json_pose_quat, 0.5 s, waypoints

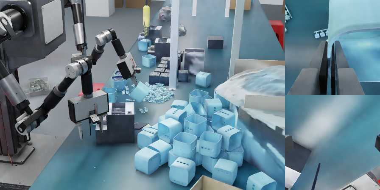R 395 -412 112, 1 3 -100, -69 -72 -3, 82. L 494 32 137, 42 1 -91, 4 -100 1, 2. Camera 850 -1698 881, -17 90 -41, 98 19 0
{"right": {"position": [0.395, -0.412, 0.112], "rotation": [0.015, -0.927, 0.374, -0.001], "gripper": 0.082}, "left": {"position": [0.494, 0.032, 0.137], "rotation": [0.001, -0.977, -0.019, -0.214], "gripper": 0.002}}

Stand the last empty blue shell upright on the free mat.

{"right": {"rotation": [0.015, -0.928, 0.373, 0.000]}, "left": {"position": [0.436, 0.031, 0.144], "rotation": [-0.005, -0.996, -0.018, 0.090], "gripper": 0.000}}
